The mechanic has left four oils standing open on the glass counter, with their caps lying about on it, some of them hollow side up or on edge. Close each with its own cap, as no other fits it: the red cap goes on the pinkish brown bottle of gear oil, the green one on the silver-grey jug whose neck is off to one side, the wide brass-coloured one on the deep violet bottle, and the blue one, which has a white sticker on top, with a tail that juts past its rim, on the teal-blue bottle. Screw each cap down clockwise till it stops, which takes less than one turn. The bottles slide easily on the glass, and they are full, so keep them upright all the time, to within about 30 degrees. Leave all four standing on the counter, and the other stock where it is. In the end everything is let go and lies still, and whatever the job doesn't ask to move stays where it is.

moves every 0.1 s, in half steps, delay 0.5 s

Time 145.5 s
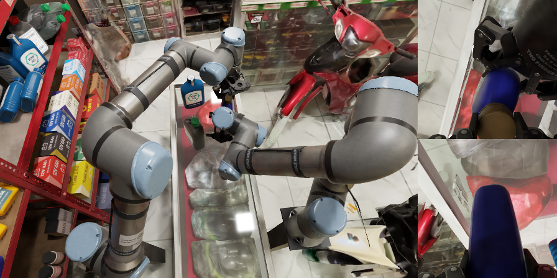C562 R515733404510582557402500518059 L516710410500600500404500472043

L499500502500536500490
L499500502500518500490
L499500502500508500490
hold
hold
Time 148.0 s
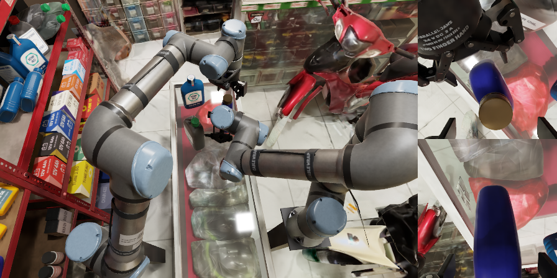C562 R514726399511582556402500518088 L515703410500600499418500557087

R496472485 L500470500
R497482492 L500480500
R498490495 L501488498
R499494497 L501492498
R498496499 L501494498
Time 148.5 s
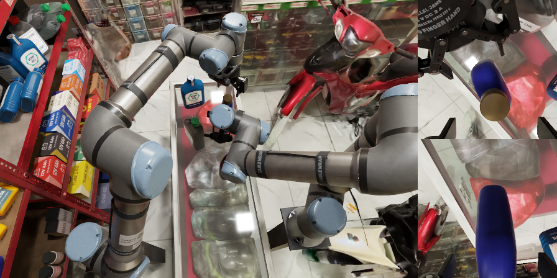C562 R513720396511582556402500518088 L515698410500600499418500557087

R498496499 L501496498
hold
hold
hold
hold
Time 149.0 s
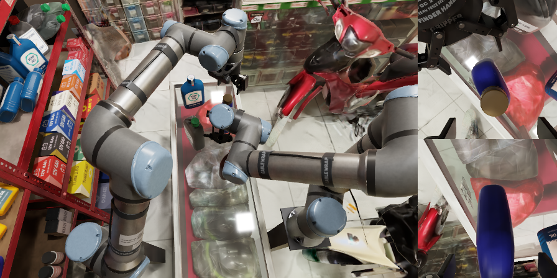C562 R513717394511582556402500518088 L515695410500600500418500557087

hold
hold
hold
hold
hold
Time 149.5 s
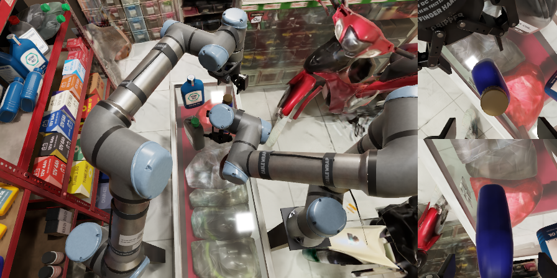C562 R512717394510582556402500518088 L515695410500600500418500557087

hold
hold
hold
hold
hold
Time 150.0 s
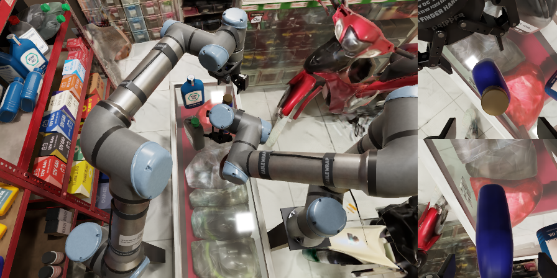C562 R512717394510582556402500518088 L515694410500600500418500557087

hold
hold
hold
hold
hold
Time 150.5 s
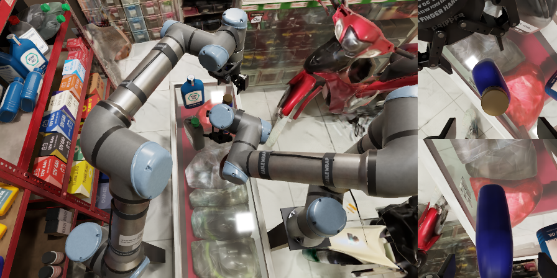C562 R512717394510582556402500518088 L515695410500600500418500557087

done
